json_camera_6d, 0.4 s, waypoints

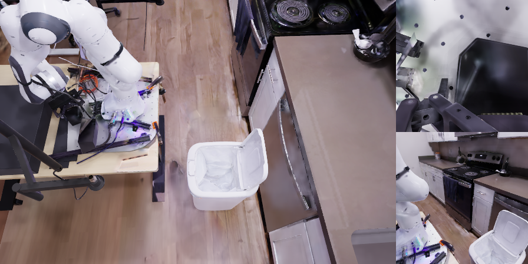R -635 -87 1318, 17 63 75, -78 55 -29, 88. Camera 989, 2 -45 -89
{"arm": {"position": [-0.635, -0.087, 1.318], "rotation": [0.600, 0.540, -0.590, -0.782, 0.553, -0.289], "gripper": 0.088}}

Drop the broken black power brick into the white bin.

{"arm": {"position": [-0.641, -0.085, 1.320], "rotation": [0.601, 0.539, -0.590, -0.781, 0.552, -0.291], "gripper": 0.088}}
